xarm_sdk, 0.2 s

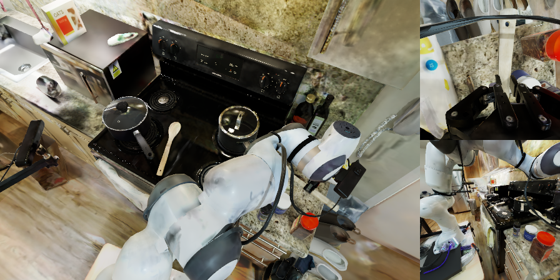R 530 -415 148, -4 -7 -100, -90 43 1, 21. Camera 73 -178 990, 53 19 -82, 32 -95 -1
arm.set_servo_cartesian([529.5, -415.4, 147.6, 179.6, -4.8, -115.3])
arm.set_gripper_position(199)

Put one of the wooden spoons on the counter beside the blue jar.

arm.set_servo_cartesian([529.4, -425.6, 91.1, 180.1, -4.4, -109.4])
arm.set_gripper_position(4)
